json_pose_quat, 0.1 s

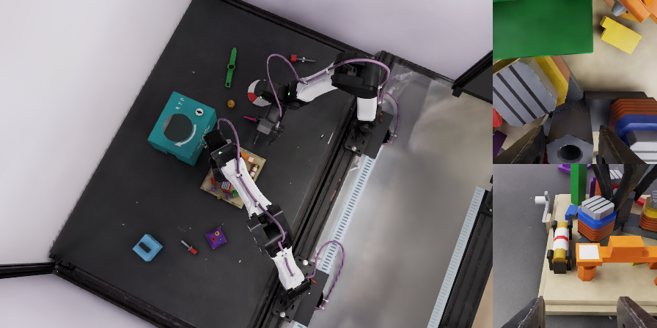R 299 -76 61, 2 93 -37, 100 -1 3, 41. L 350 61 58, 0 1 -100, -77 -63 0, 31. Camera 192 275 1369, 9 -20 -98, -90 -43 0
{"right": {"position": [0.299, -0.076, 0.061], "rotation": [0.387, -0.581, -0.587, -0.410], "gripper": 0.041}, "left": {"position": [0.350, 0.061, 0.058], "rotation": [0.003, -0.903, 0.429, 0.001], "gripper": 0.031}}

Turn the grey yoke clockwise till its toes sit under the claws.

{"right": {"rotation": [0.387, -0.581, -0.587, -0.409], "gripper": 0.040}, "left": {"position": [0.351, 0.061, 0.057], "gripper": 0.026}}
